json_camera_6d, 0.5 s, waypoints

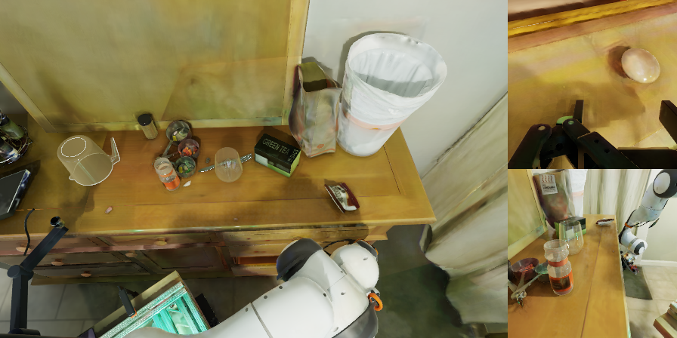R 208 332 1175, -47 -23 85, -87 -5 -49, 75. Camera 820, -1 -52 -85
{"arm": {"position": [0.208, 0.332, 1.175], "rotation": [-0.159, 0.972, 0.173, -0.868, -0.054, -0.494], "gripper": 0.075}}

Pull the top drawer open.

{"arm": {"position": [0.185, 0.319, 1.036], "rotation": [-0.260, 0.962, 0.081, -0.846, -0.187, -0.499], "gripper": 0.075}}
